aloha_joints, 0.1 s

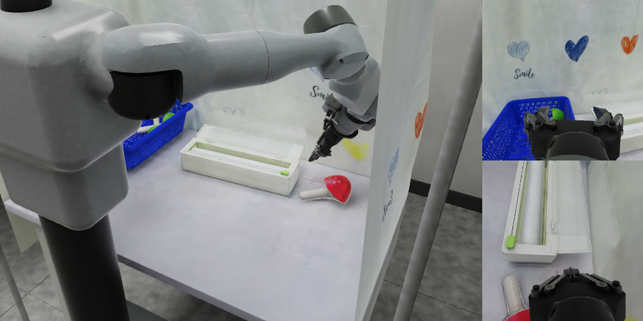R joints 26 53 -113 47 55 28 -42, 626 -267 62, 17 49 -85, 96 12 26, 0. L joints 98 -74 -35 -129 -12 17 2, 418 217 221, 96 -14 -25, -15 -99 0, 89. Camera -493 -652 840, 73 40 -56, 48 -88 0
[1.708, -1.292, -0.604, -2.251, -0.207, 0.293, 0.033, 1.00, 0.448, 0.933, -1.967, 0.821, 0.954, 0.492, -0.739, 0.00]

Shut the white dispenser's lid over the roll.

[1.708, -1.292, -0.604, -2.251, -0.207, 0.293, 0.033, 1.00, 0.399, 0.957, -1.946, 0.759, 0.974, 0.535, -0.738, 0.00]
